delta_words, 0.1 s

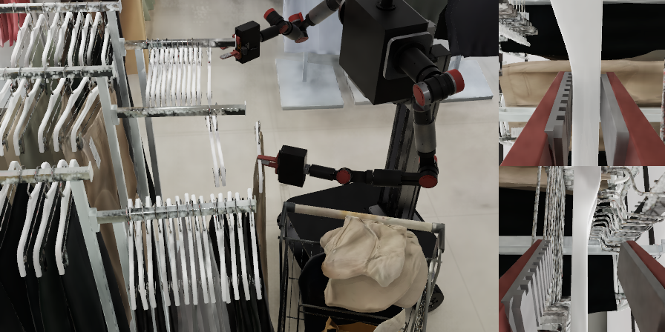R -95 1199 2028, -77 0 -64, 0 -100 0, 33. L 42 1414 1659, -95 0 31, 0 100 0, 13. Base. Head 0 32. Camera 2384, 0 66 75, 100 0 0

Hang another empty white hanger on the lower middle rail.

R left 21 up 1 away 4 open 1 L right 0 close 13 B500500500 E500500
